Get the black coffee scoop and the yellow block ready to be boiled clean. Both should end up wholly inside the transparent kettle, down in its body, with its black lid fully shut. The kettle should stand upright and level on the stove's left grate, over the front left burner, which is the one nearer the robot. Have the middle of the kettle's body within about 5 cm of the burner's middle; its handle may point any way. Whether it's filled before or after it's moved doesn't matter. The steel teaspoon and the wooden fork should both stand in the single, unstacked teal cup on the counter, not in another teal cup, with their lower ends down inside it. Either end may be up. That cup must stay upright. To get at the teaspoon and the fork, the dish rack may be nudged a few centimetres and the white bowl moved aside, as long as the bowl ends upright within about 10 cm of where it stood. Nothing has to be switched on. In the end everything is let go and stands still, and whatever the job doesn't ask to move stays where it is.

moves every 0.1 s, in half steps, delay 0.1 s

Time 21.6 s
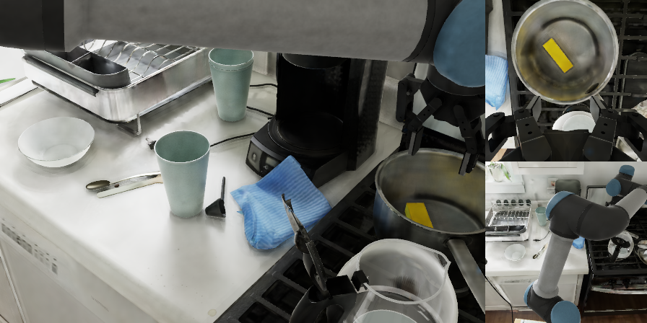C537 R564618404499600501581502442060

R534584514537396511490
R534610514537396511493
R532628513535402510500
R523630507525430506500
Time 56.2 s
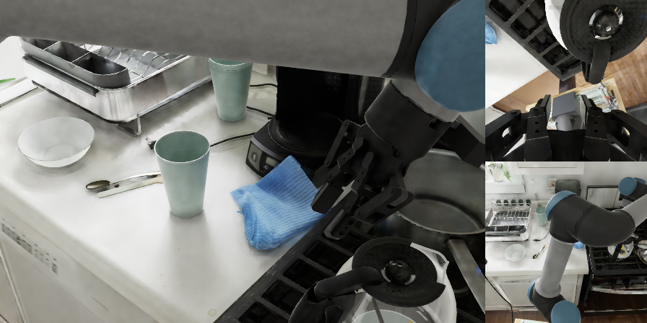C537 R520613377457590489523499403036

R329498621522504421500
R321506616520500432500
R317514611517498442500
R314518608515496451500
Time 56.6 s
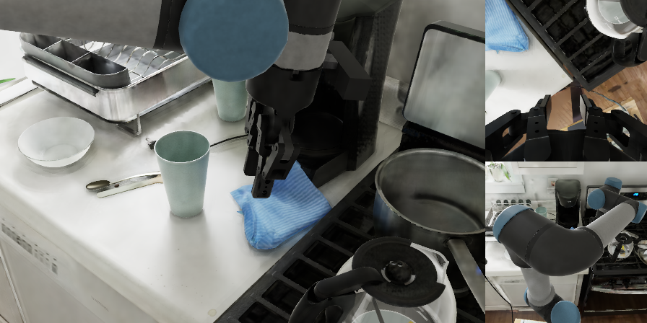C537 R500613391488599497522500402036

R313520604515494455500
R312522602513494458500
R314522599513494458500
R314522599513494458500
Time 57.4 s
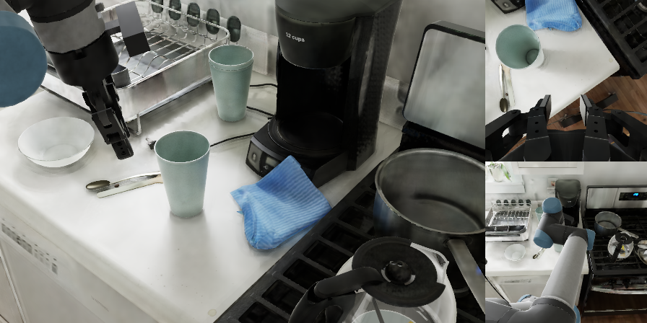C537 R455617416524597507527501404036

R311518598514494460500
R314522599514494460500
R316526601513494458500
R344554602512494460500
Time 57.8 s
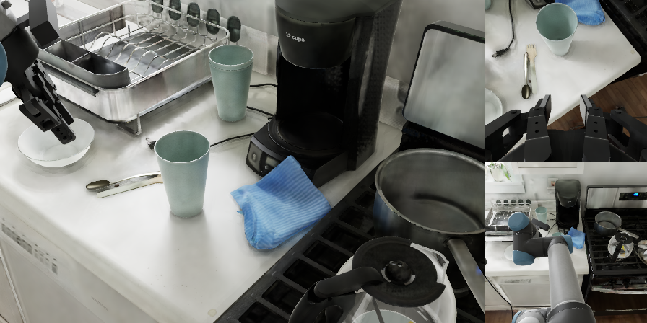C537 R433620428540591513530500405036

R371580606511494463500
R419608598511494469500
R456628590508494474500
R485630576506496479500
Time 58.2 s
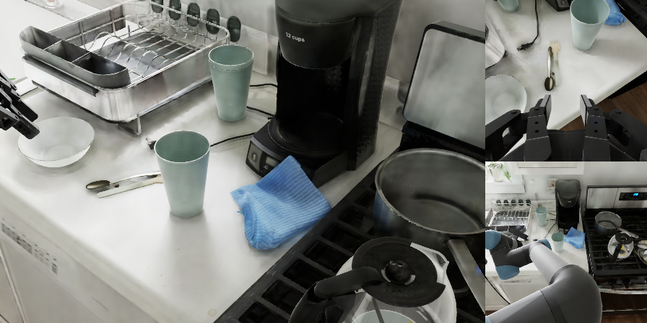C537 R419629441553583518532500405036

R504624564505496484500
R508592544503498489500
R507562527502498493500
R504538513
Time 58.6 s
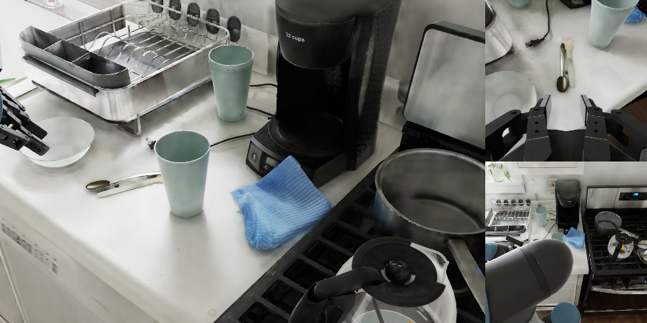C537 R419642448558579521534500406036

R502520506
R501512502
R501508502
R500506500
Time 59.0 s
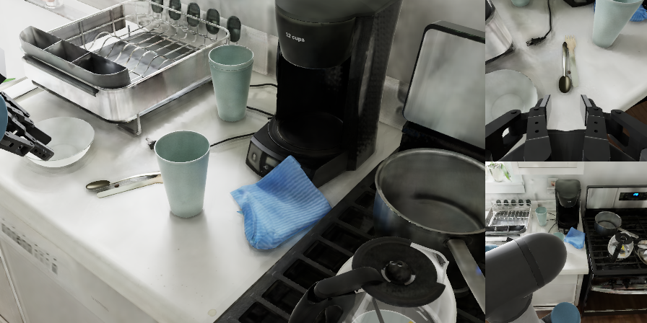C537 R419644449558579521534500406036

R498504501
hold
hold
hold
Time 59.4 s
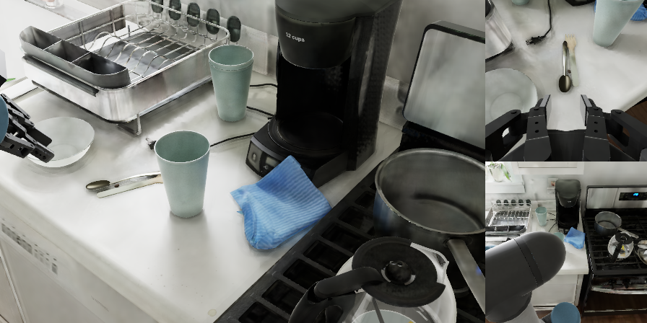C537 R419645449558579521534500406036

hold
R527502510500500500477
R551506521499500498477
R578522533501500497477
R600538541
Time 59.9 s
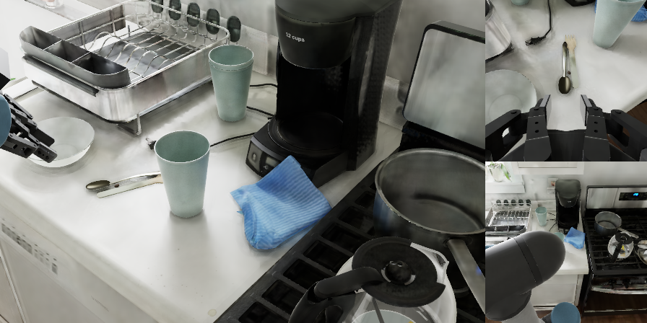C537 R422646450558578521534499406022

R604562541501500497491
R604584540
R598594535
R591598533
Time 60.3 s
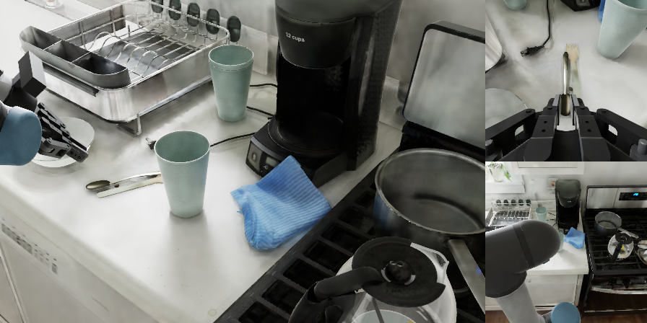C537 R434653455559578521534499406013

R574584526
R560570522
R545552515
R533538512
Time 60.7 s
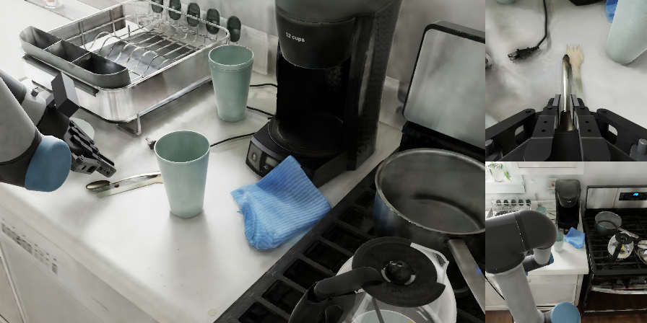C537 R443663458559578521534499406013

R524526509
R519518506
R512510504
R509506503
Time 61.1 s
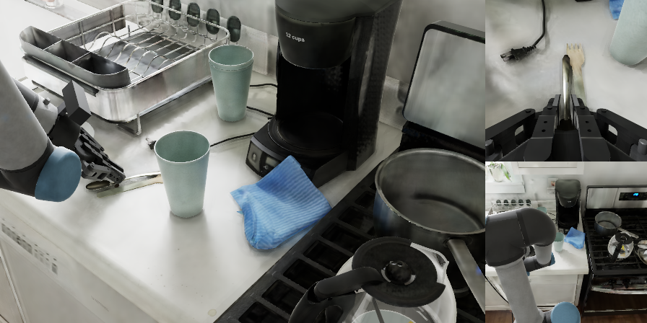C537 R445667458559578521534499406013

R508502504
R505500503
R505500503
R505500503
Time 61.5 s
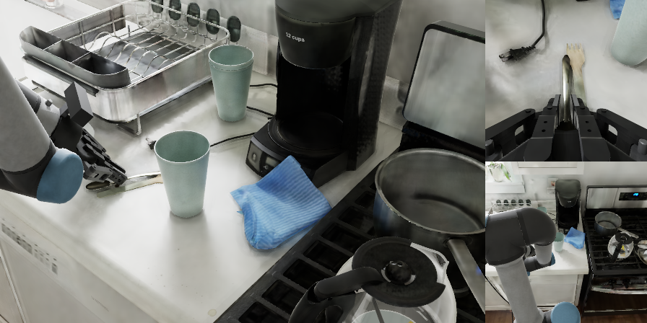C537 R445667459559578521534499406013

hold
hold
hold
hold
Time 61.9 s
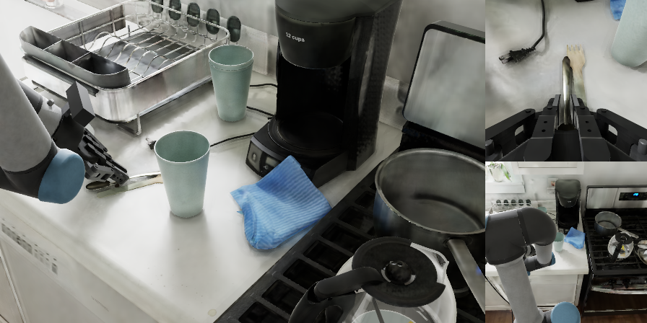C537 R446667459559578521534500406013

hold
hold
R497500499500500500487
R497500499500500500487
R497500499500500500487
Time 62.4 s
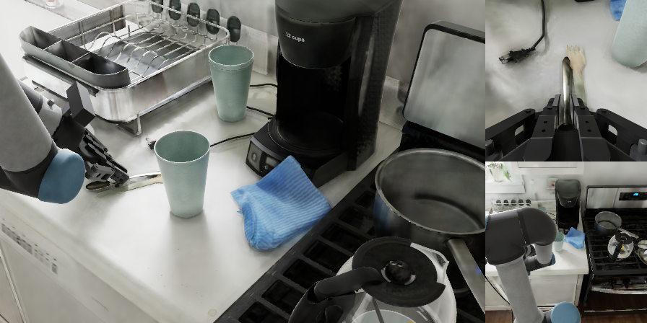C537 R446667459559578521534500406013

hold
R497500499500500500493
R497500499500500500493
R499500498500500500493
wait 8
R501488502
R501478502
R502448499499502503493
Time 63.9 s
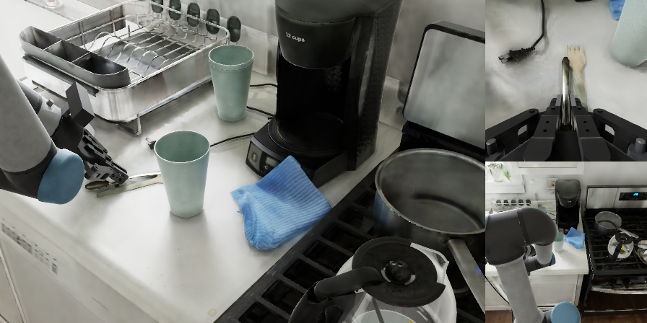C537 R446666459559578521534499406008

R504422499500502506493
R511386494499504515493
R518356490497506522493
R525336486495508529493
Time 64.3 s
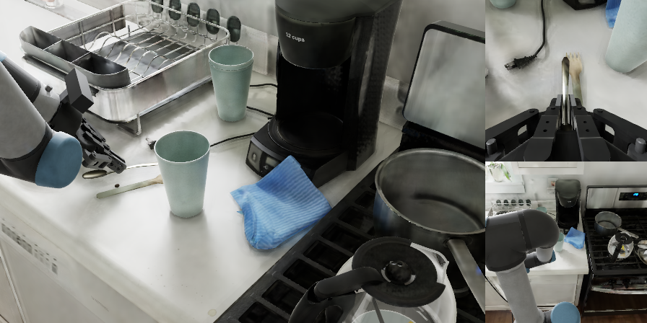C537 R446657458556580520534500406008

R528322482492510534493
R536316475492512545493
R542314469490514554493
R559330455486518572493
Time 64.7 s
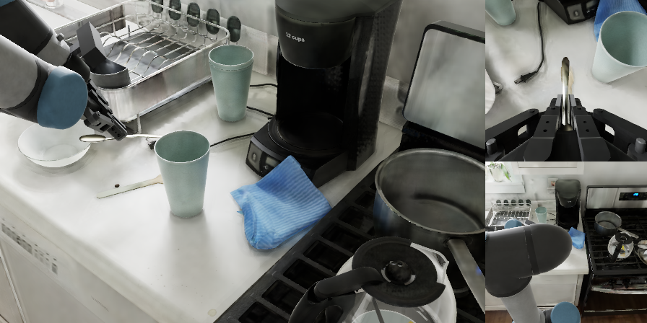C537 R450637456543589515530501405008

R574346444483524588493
R589376433479526602493
R598400426478530613493
R594424429481530607493
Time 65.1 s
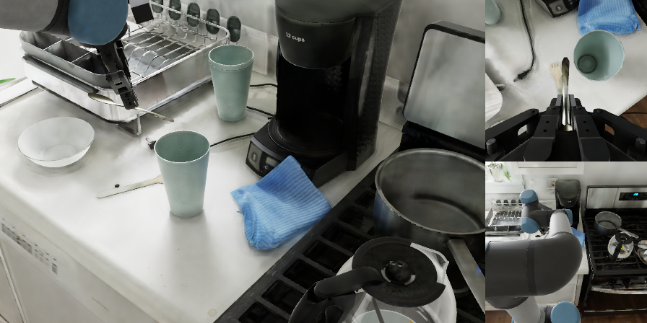C537 R459621449509600503520502402007

R590440435483528601493
R567458453488520571493
R545472470492514547493
R529484484496508527493
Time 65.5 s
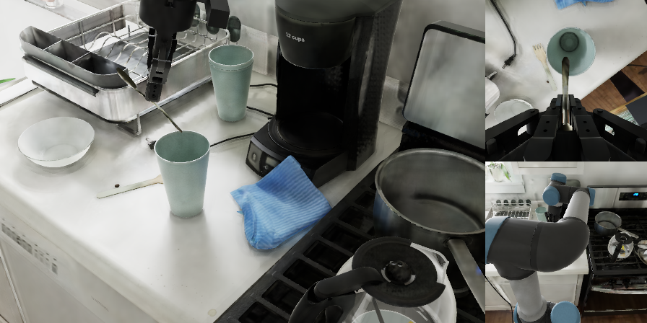C537 R468614442471596497510500400007

R516492492498504513493
R509496497500502506493
R506498500
R504500501
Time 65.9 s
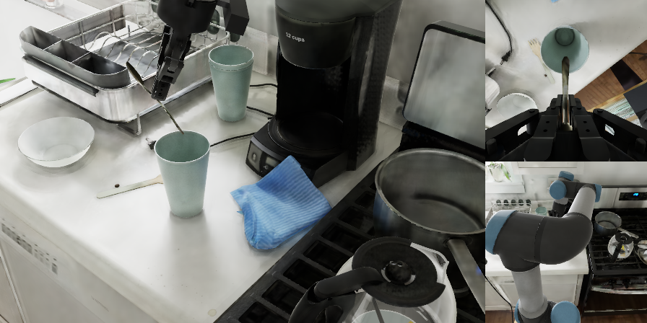C537 R470613441465594497508500400007

R503500501
hold
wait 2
R507520502
R511540503
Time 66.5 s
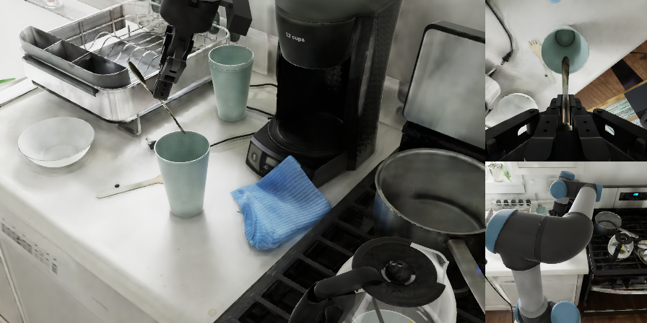C537 R471613441465594498508500400007

R513566502
R513588500
R512606498
R512618498
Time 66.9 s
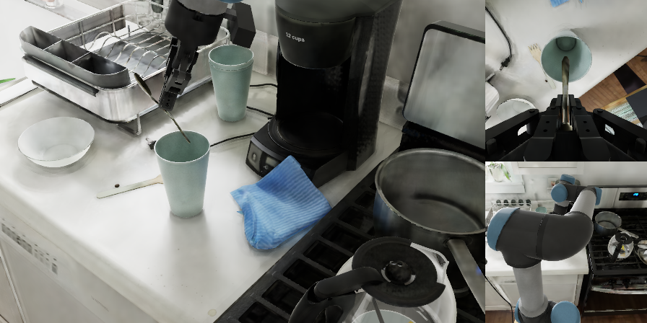C537 R472621442466594498508501400007

R509618497
R508614497
R505596496
R503580497
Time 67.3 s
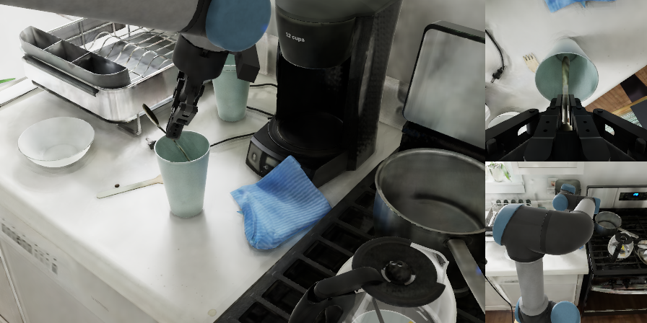C537 R474634442466594498508501400007

R503562497
R503550497
R501534496
R501522496
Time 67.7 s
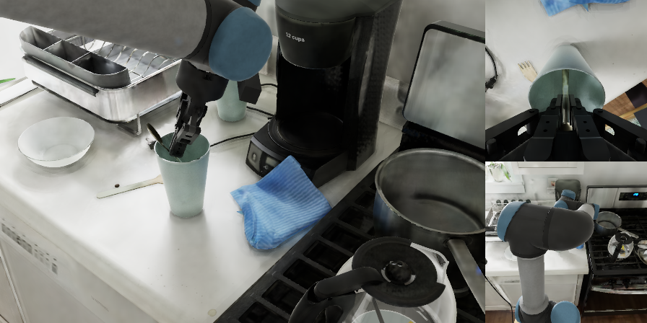C537 R474641442466594498508501400007

R499514496
R499508496
R499506496498500501524
R499504496498500501524
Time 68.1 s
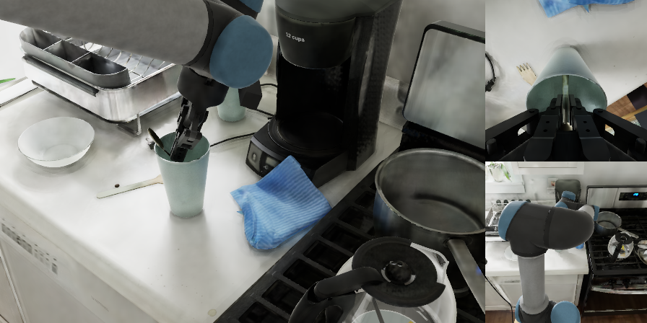C537 R474643442466594498508501400007

R497504497498500501524
R497502497498500501524
R497502499500500500513
hold
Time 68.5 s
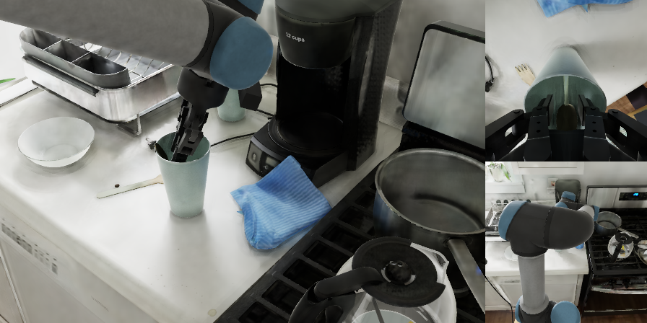C537 R474643441466594497508500400031

hold
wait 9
R504484501
R506470500
R513452500
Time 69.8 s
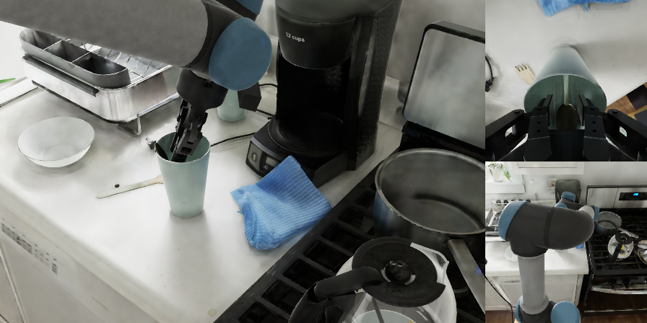C537 R474642442466594497508500400031

R517436501
R515412501499500496500
R511392503500498494500
R465406507506488468500
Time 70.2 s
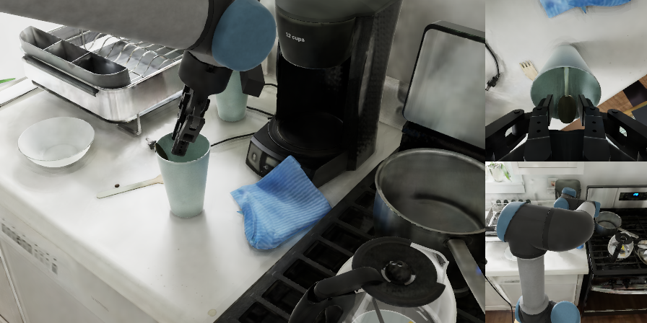C537 R476634442466594497508500400031

R416428513513478443500
R372458519520468420500
R341482521523462404500
R333516523526460401500
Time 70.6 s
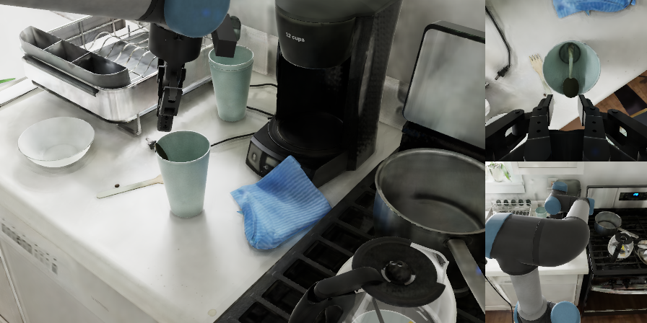C537 R465626444490600500518502402031

R335542525526462401500
R361574525523468417500
R384598524519474430500
R411604519514480447500
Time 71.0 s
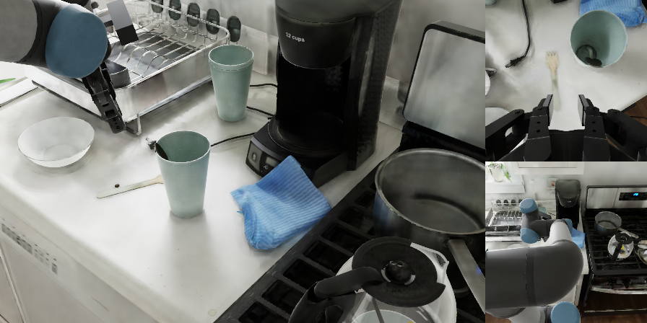C537 R447632447528595512534502406031

R434606516512484460500
R455582511506490473500
R472556505503494484500
R485534501501498491500
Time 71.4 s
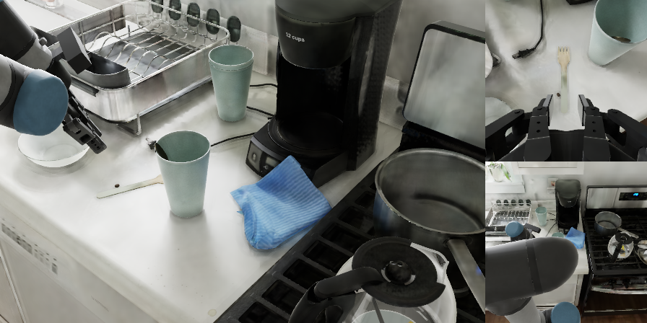C537 R440643450542589518540500408031

R491518499
R496512499
R497508499
R499506498
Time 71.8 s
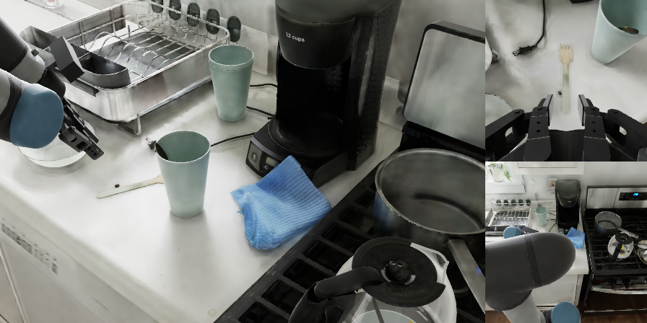C537 R439645450543588519540500409031

hold
hold
hold
hold
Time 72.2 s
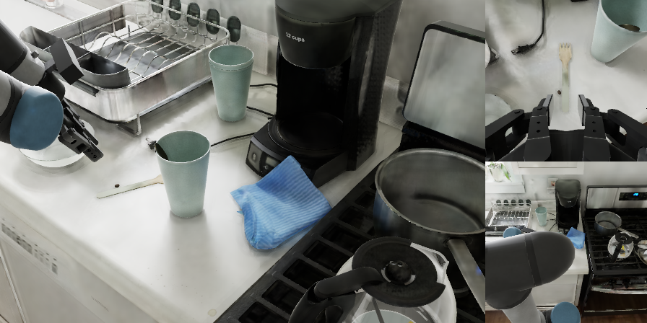C537 R439646449543588518540499408031

hold
R512520504500500500487
R522542510500500500487
R537572515500500500487
R547594520
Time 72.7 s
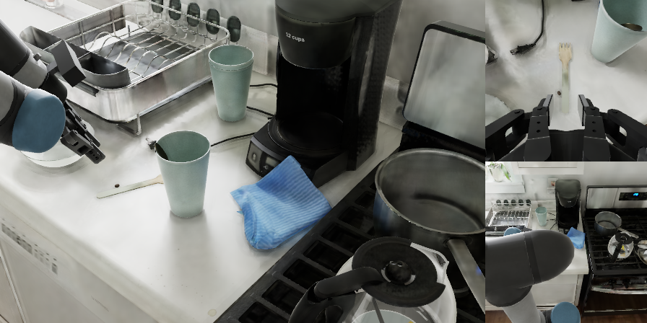C537 R440648450543588518540499409025

R549600522
R549600520
R541584516
R536570513
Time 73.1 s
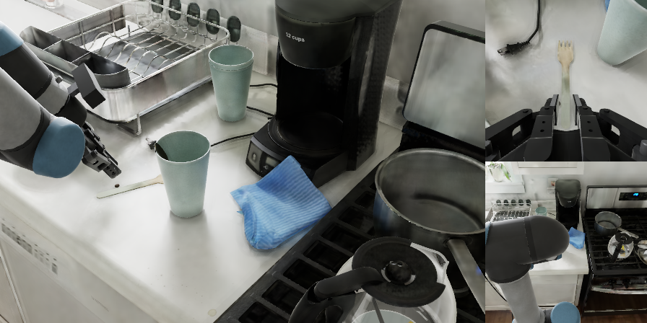C537 R446660452543588518540499409018

R527550512
R522536510
R515524508
R513516506
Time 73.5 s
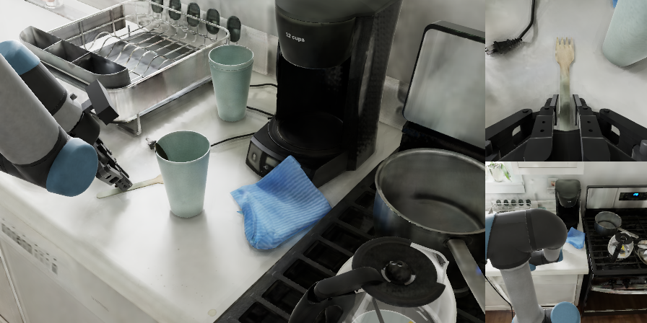C537 R448667453543588518540499409018

R508510506
R506504506
R506502504
R504500505
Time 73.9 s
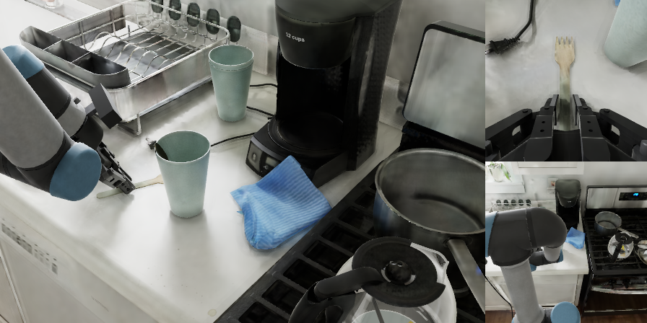C537 R449668454543588518540499409018

R503500503
R503500503
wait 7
R499500498500500500482
R499500498500500500482
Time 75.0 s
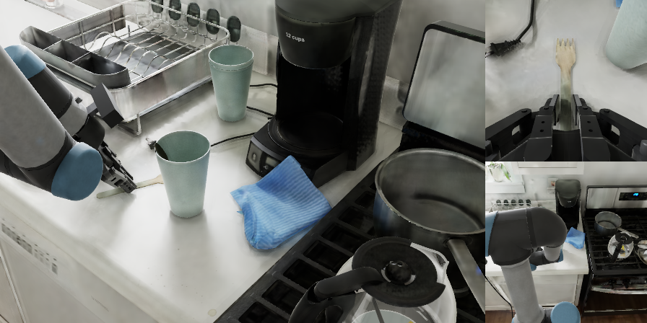C537 R450668454543588518540499408018

R499500498500500500482
hold
R497496499500500500490
R498496501500500500489
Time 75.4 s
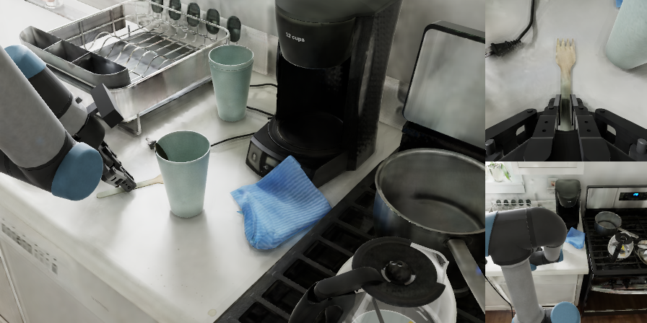C537 R450668454543588518540499408011

R498496501500500500489
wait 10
R500488500
R500474500
R501436497501502502490
R503402497501502504490
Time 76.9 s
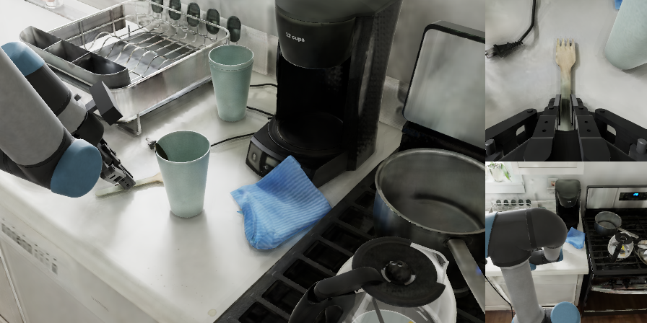C537 R449665454543588519540499408011

R507364496501506508490
R509338495502510512490
R513318494502512514490
R514308491503514516490
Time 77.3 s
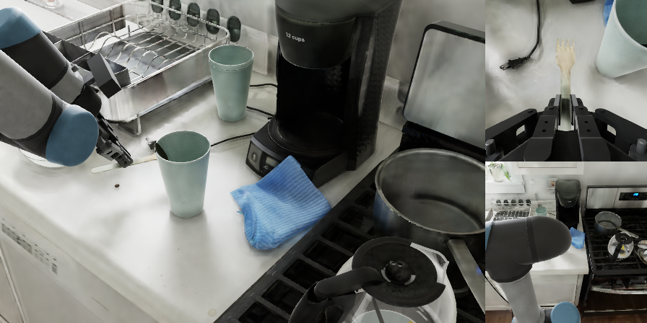C537 R450649454541589518538501408011

R523306486507526529490
R533308479509538541490
R548338472514556561490
R558366466517570577490
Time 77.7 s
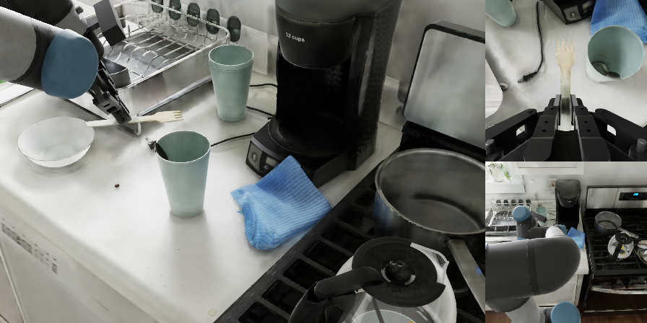C537 R453626453531594516527508404011

R567400461519582591490
R573426459522588598490
R577444460523592602490
R580454461524594604490
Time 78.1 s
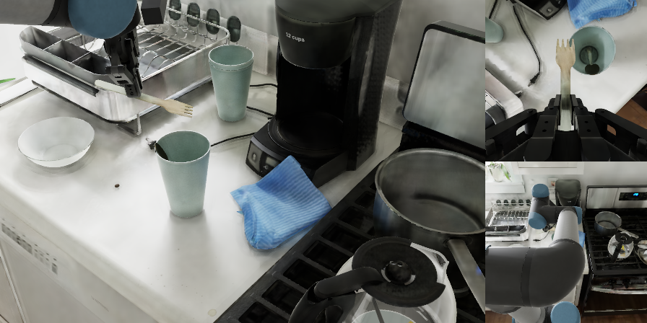C537 R461615449500598519489519402011

R582460462524594604490
R585464464524594604490
R580468467521586594490
R575470471518580587490
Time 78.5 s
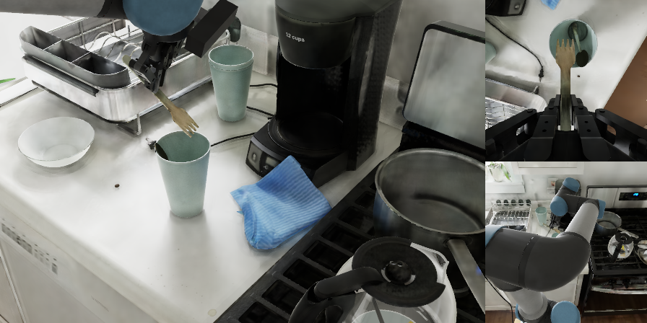C537 R470611444470589534446513417011

R556478479512558563490
R539486485509538541490
R525494492506522523490
R513498496504512511490
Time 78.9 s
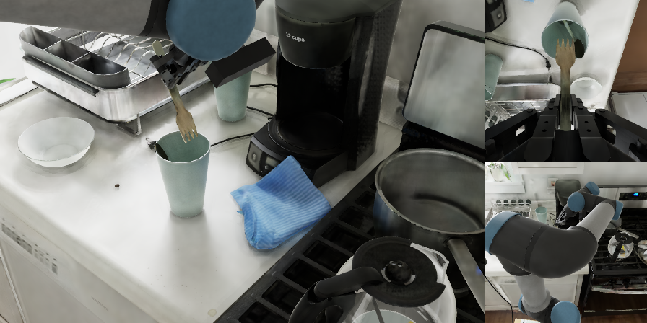C537 R476608442458578546427501432011

R508500497502506506490
R506502498
R504502499
R502504499
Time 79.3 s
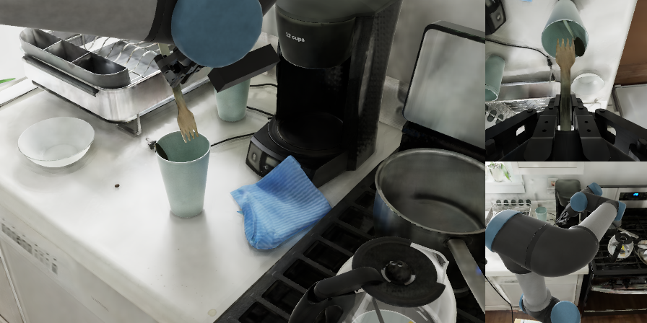C537 R477608441457577548425500434011

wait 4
R491512511506498506490
R482524521515498512490
R483548520515498512490
R486568515512500511490
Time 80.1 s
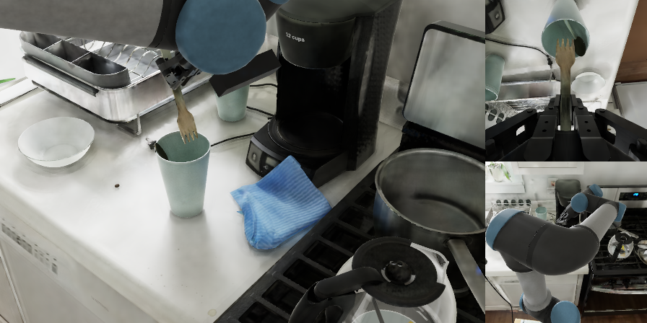C537 R476610443455574550425499434011

R494588506506500506490
R500602500
R503610495
R504616492
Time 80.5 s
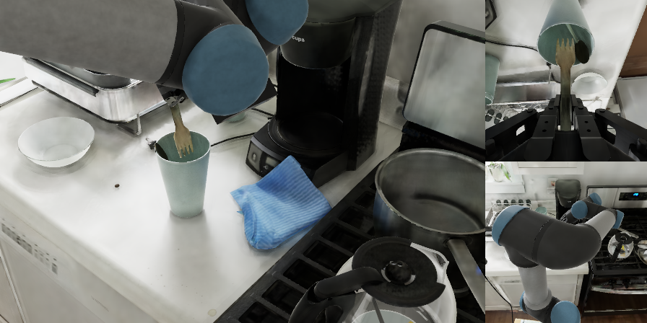C537 R475620444453571552425499434011

R504606492
R504594492
R504576494
R503562495
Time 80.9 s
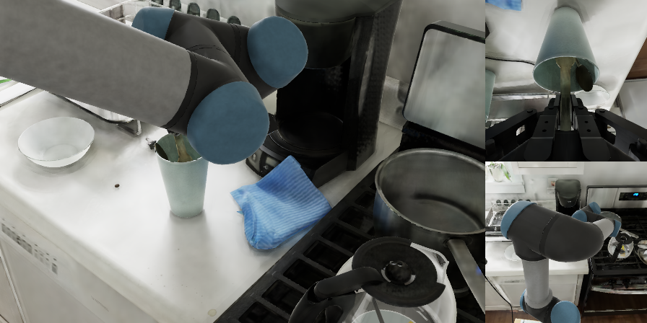C537 R476633443453571552425499434011

R503550495
R503542495
R501528497
R501518497
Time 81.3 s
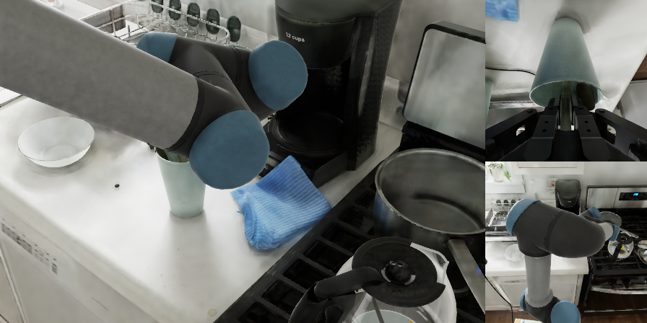C537 R476638443453571552425499434011

R501510497
R499506498
R499504498500500500514
R499502498500500500511
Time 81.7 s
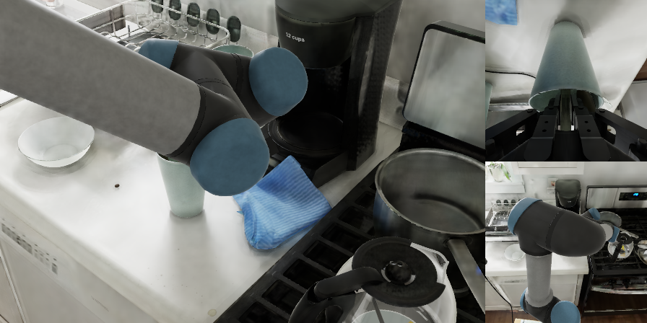C537 R476640442453571552425499434011

R500502500500500500511
R500500500500500500511
hold
hold
